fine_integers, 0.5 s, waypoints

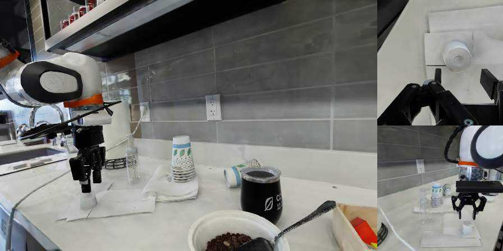R 282 235 74, -2 3 -100, 70 72 1, 52. Camera 130 -317 268, 70 71 -9, 71 -71 -6
28230,23534,7393,-11712,-28823,-376,5217

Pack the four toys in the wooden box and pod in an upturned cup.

29512,22071,10017,571,-29935,-2132,2951
